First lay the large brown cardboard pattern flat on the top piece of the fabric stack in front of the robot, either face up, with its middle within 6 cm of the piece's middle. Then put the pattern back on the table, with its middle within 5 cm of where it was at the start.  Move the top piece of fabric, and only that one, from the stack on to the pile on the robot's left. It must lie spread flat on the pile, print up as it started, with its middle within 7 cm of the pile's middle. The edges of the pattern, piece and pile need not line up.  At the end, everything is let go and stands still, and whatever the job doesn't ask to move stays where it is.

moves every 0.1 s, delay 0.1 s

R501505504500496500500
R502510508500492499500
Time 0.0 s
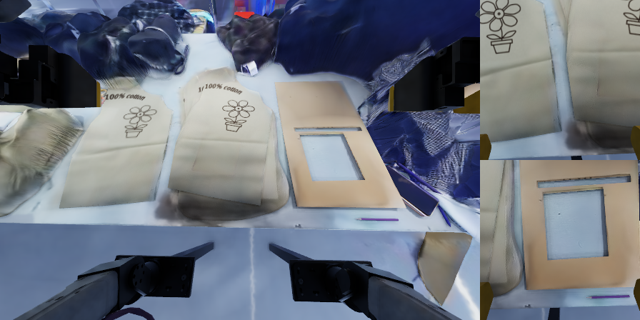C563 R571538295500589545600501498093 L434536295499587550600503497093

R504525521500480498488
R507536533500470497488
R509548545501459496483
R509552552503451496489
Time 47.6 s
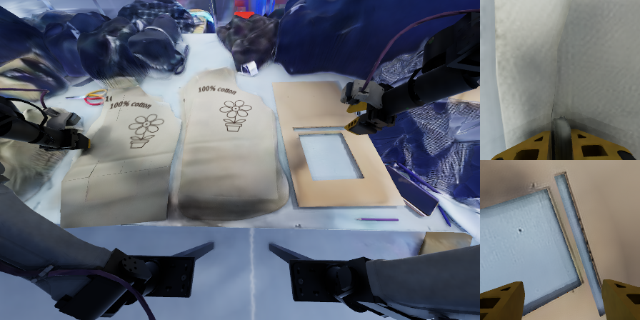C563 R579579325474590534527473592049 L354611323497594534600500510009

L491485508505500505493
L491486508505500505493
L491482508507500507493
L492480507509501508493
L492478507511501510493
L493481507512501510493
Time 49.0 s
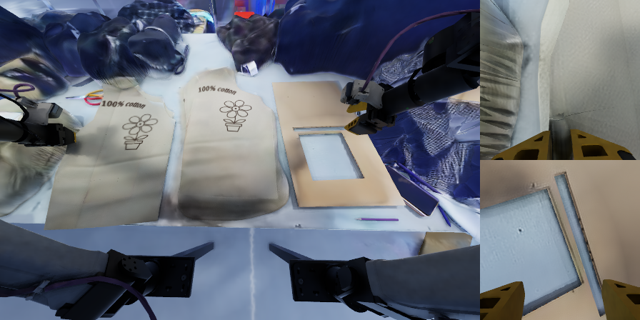C563 R579579325474590534527473592049 L351599323480585549598516511009

L488498523506503502493
L488504523505503501493
L492517519502503498493
L496525517500503496493
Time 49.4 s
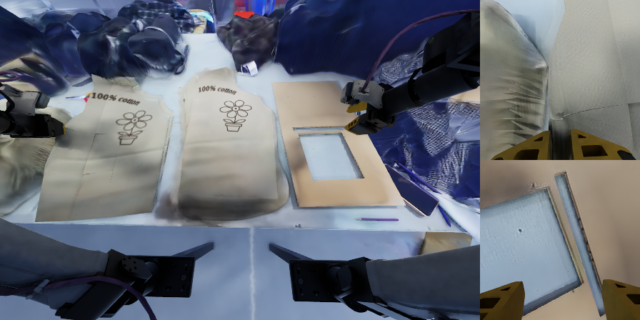C563 R579579325474590534527473592049 L346592328475580554597521512009

L497527516500503495493
L496524517500503496493
L498524516501503496493
L500526514501503496493
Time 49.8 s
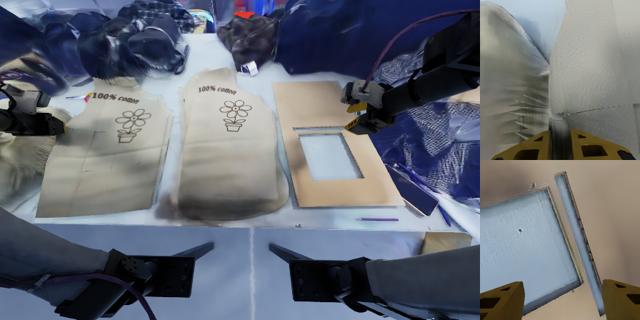C563 R579579325474590534527473592049 L343593331476581554597521512009

L503526511500503496493
L504525510500503496493
L504522510501503496493
L504521510501503496493
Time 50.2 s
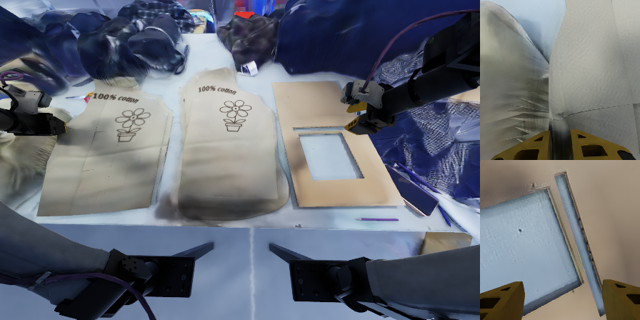C563 R579579325474590534527473592049 L342594331476581553597520512009

L504521510501503497493
L504522510501503497493
L504520508501502497493
L503512507
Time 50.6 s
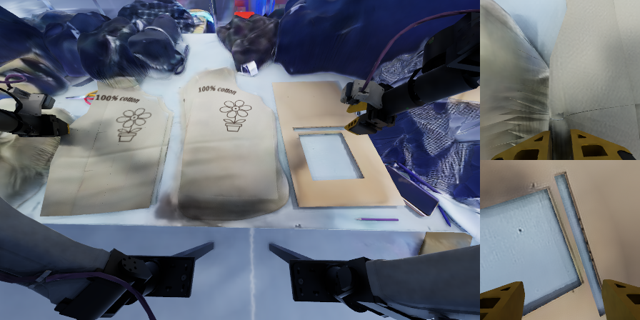C563 R579579325474590534527473592049 L343598332478582553598518511009

L501503505
L500498504
L500498503
hold
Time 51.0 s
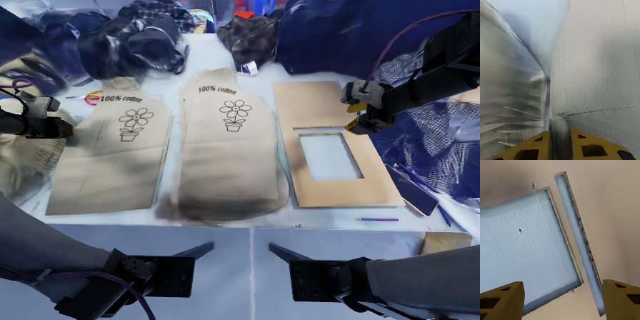C563 R579579325474590534527473592049 L343600333480582554598517510009

hold
hold
hold
hold
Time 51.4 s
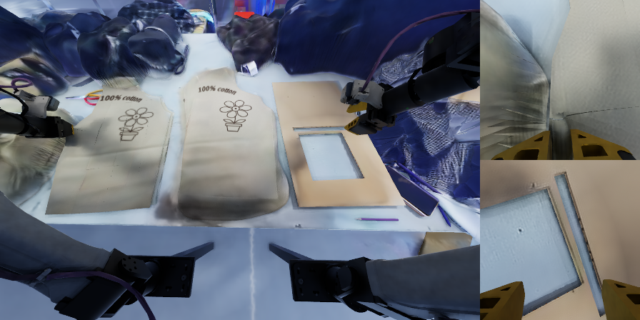C563 R579579325474590534527473592049 L343600333480581555598517510009

L501501499
L501501499
L501501499
L501501499
L501501499
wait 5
L500503498499500499493
L501506497498500499493
L502510497497500498493
L503514496496500497493
L503518496495499497493
L504522495495499496493
L505524495494499495493
L505524494494500495493
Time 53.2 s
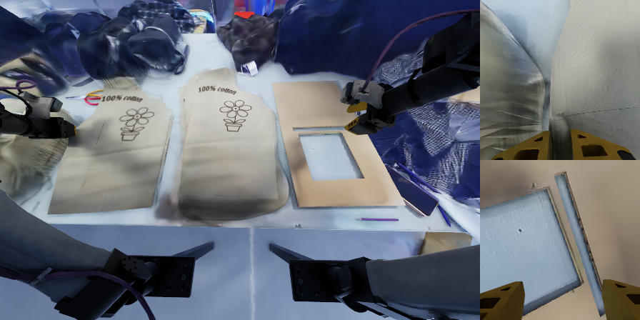C563 R579579325474590534527473592049 L343602333480582554598517510009

L504520494495500496493
L503515495496500497493
L503510495496500498493
L503510495496500498493
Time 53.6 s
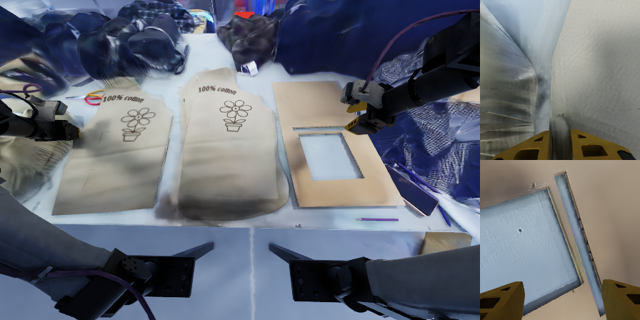C563 R579579325474590534527473592049 L344605333482583552598515510009

L503510495496500498493
L502510495496500497493
L502509496497500498493
L501507497
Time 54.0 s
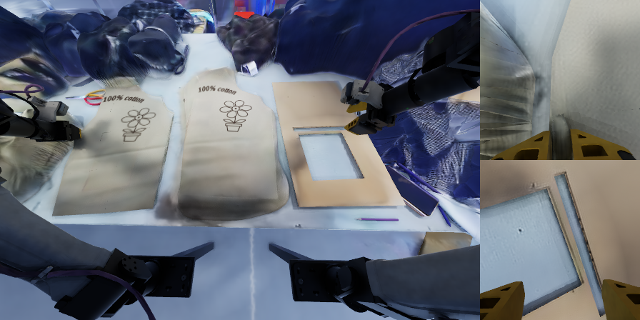C563 R579579325474590534527473592049 L345607332483585550599514510009

hold
L499497500
L499497501
L498497501
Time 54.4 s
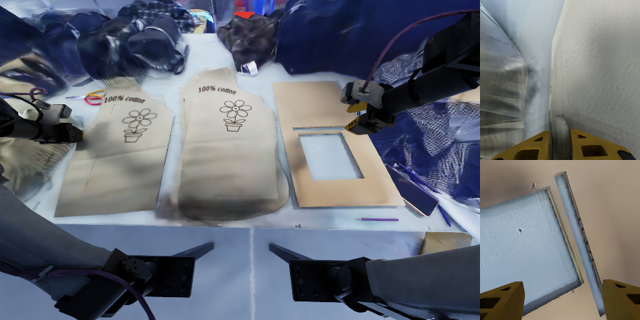C563 R579579325474590534527473592049 L345608332484585549599513510009

L498497501
L498497501
L498498501
L498498501
L499498501
L499498501
L499498501500500500523
L499499501500500500523
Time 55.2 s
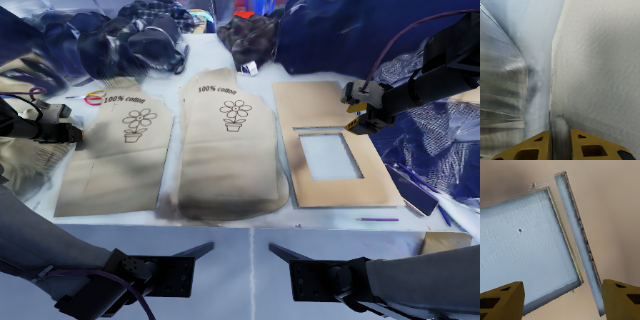C563 R579579325474590534527473592049 L345607332484585549599513510013

L499499501500500500517
L500502499
L501504499
L501504499
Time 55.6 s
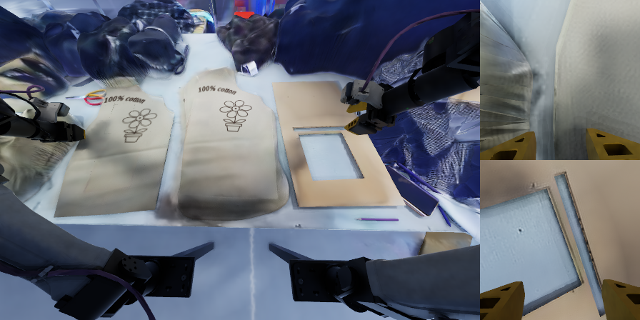C563 R579579325474590534527473592049 L344606332483585550599514510030

L501496499
L501489499
L501474499
L501462498
